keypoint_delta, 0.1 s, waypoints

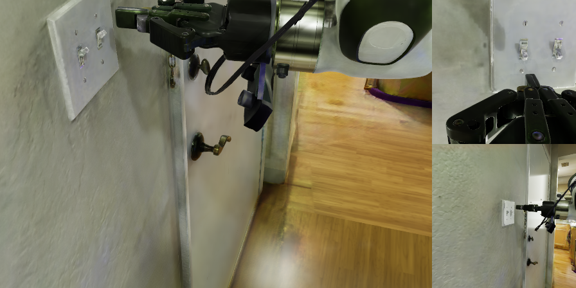R -102 239 549, -99 -4 10, -10 1 -100, 0. Camera 770, 0 61 79, 100 0 0

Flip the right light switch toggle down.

R500502501500499503499499495
